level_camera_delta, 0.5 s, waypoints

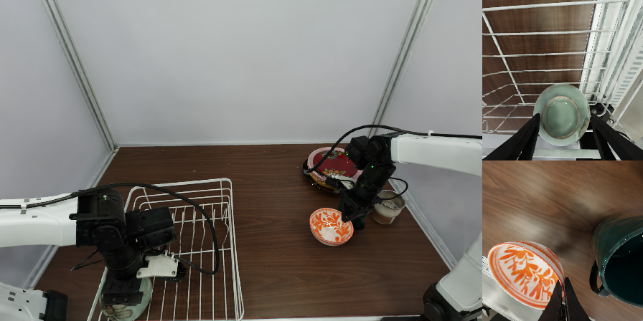R 288 565 434, -24 97 -9, 88 26 41, 4. L -235 552 248, -9 100 3, 6 3 -100, 69. Camera 657, -1 63 77, 100 1 0

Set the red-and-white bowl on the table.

R500525499500501500496 L504508505502501498499
